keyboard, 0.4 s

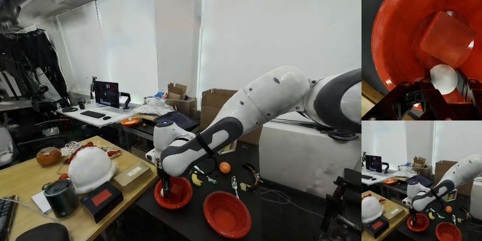R -64 524 434, -1 100 1, 20 1 -98, 37. Camera 563, 0 36 93, 100 -1 0

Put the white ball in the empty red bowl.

> d33 r40 s18 x37
